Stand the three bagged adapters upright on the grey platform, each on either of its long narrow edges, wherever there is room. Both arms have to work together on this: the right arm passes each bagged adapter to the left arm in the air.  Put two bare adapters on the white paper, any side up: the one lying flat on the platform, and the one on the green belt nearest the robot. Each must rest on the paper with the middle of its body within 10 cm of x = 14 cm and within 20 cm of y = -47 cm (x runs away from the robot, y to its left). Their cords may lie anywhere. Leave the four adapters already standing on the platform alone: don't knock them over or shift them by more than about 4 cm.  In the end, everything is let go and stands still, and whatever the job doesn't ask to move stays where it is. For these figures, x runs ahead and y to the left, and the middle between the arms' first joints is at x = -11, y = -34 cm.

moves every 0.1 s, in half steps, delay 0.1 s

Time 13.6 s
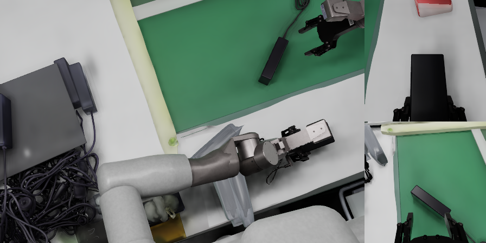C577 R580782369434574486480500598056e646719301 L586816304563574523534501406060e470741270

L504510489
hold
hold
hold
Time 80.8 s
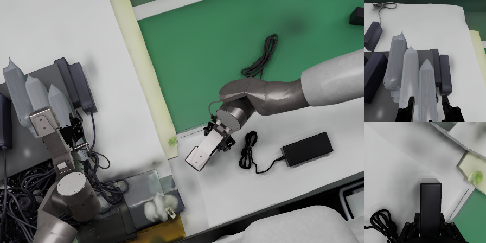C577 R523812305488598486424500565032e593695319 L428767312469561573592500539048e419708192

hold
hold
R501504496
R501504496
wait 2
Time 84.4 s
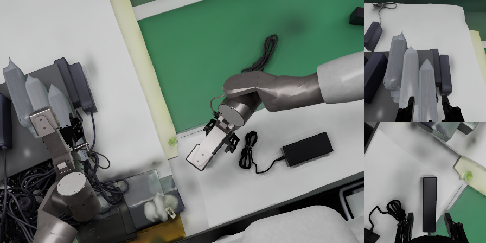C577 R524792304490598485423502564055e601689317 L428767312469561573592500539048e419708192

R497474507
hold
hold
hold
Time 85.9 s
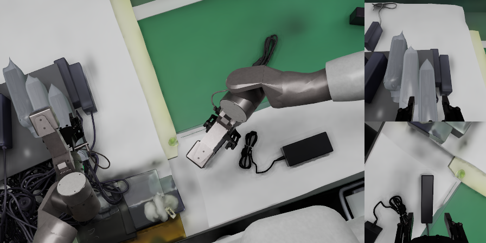C577 R524788305489598486423500564055e603685316 L428767312469561573592500539048e419708192

done
